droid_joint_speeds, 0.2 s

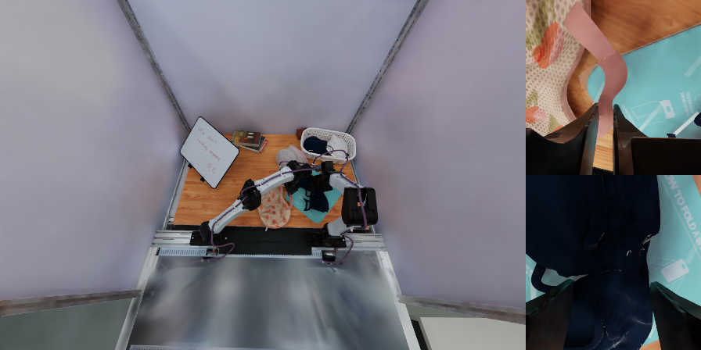R joints 0 88 46 -29 -5 -12, 279 -300 32, 32 7 -95, 23 -97 0, 69. L joints -59 155 154 -87 -11 -81, 258 -129 46, 16 8 -98, 38 -93 -2, 10. Camera -172 14 967, 51 2 -86, 2 -100 -1

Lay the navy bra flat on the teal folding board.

[-0.04, -0.25, 0.09, -0.35, -0.01, -0.04, 0.18, 0.09, -0.37, -0.72, 0.35, 0.00, -0.03, 1.00]
